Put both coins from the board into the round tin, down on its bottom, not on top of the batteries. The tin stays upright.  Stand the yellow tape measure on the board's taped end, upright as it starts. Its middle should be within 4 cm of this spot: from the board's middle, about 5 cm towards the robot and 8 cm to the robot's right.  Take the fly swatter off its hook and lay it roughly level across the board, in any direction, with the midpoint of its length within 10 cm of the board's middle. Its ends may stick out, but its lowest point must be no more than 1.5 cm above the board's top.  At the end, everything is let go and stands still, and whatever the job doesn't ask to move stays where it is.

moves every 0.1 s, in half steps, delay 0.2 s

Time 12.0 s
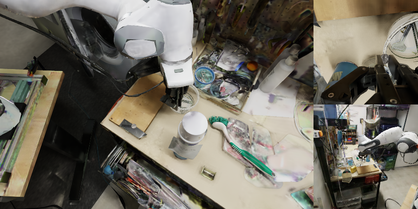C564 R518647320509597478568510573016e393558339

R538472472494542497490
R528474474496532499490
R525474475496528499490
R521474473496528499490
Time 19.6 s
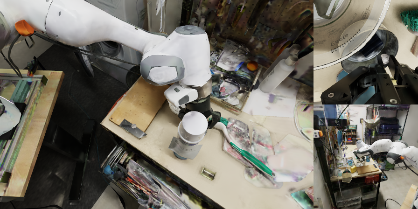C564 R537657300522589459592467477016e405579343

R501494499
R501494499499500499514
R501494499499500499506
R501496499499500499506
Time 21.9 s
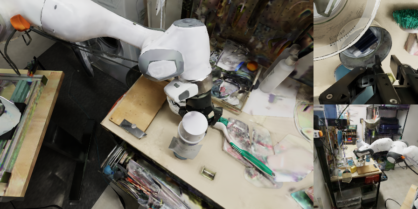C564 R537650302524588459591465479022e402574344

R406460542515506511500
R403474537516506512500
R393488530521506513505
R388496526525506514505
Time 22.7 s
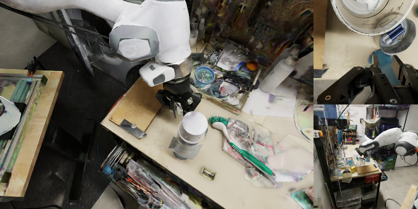C564 R515642310516594470593475472027e388555345

R389520519538502515500
R393522514536502514500
R410518511530502511500
R421522504527502508500
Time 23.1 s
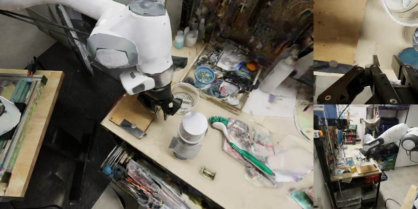C564 R499646310508598483593486467027e380547342

R432520504523502507500
R443520500520500505500
R463512502517500502500
R475508501514500499500
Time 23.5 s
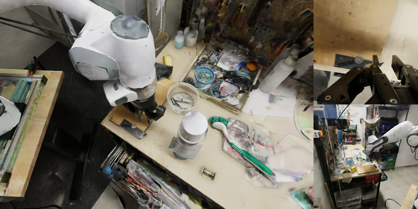C564 R487650309503600492594495465027e375543338

R482506502514502499500
R486506501513502498500
R489504501513502498500
R493502499511500497500
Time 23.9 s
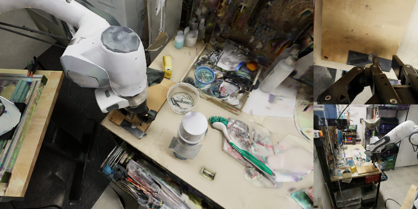C564 R482653309500600495594498465027e373541337

R496500499511500497500
R496500499511502497500
R496500499511502497500
R500498500510502495500
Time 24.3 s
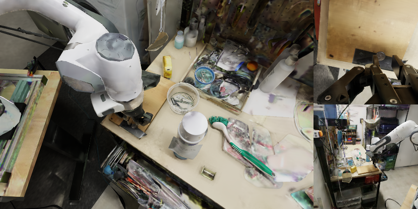C564 R479654308500600498594500465027e372540336

R506494500507502495500
R511492502507502495500
R513490504507500495500
R514490502507500495500
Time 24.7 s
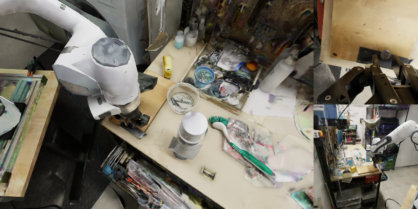C564 R477655308499600499594500465027e371540335

R514490502507502495500
R513490498505502497500
R510492498
R508496500
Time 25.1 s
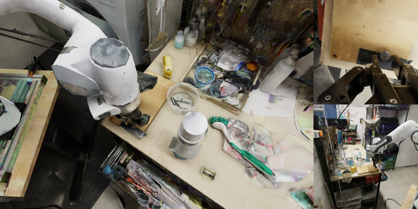C564 R478655308501600501593500464027e371540335

R507498501
R506500503
R504502501
hold
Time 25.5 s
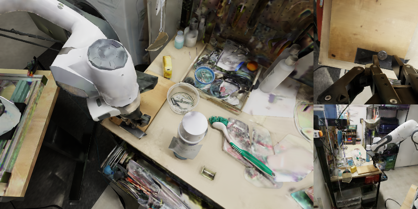C564 R478654308502600502593499464027e371539334

R500504497
R500504497
R500504497
R500504497
R500504497
hold
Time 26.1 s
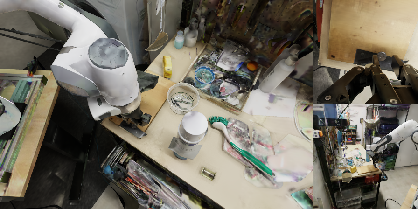C564 R479654308502600502593499464027e371540334

hold
hold
hold
hold
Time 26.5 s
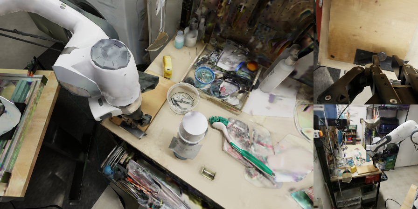C564 R479654308501600502593500464027e372540334

R499504501
R499510501
R499520504500500500505
R499526504500500500505
R500526506
R502526504
R504524504
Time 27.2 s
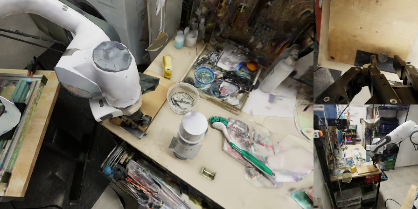C564 R478657308500600502593501464032e373541335

R507520504
R507520504500496494500
R507520504500496494500
R504518504500496494500
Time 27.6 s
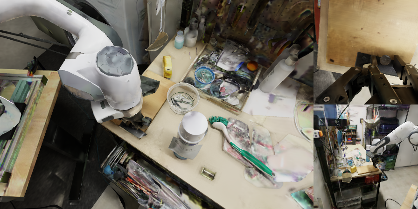C564 R478659308499600502593502463032e374541335

R504514504
R504514504
R503514503
R503514503
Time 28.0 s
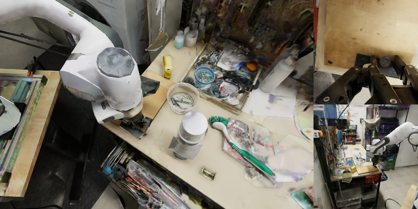C564 R478660308499600502593501464032e375542336

R503514503
R502514504
R500514503498498496467
R500514503498498496467
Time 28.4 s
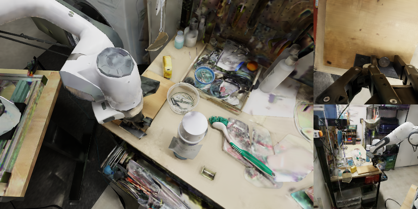C564 R479660308500600502593501464032e375542336

R497514503499498499471
R491514508500500500480
R489514506500500500483
R489514506500500500483
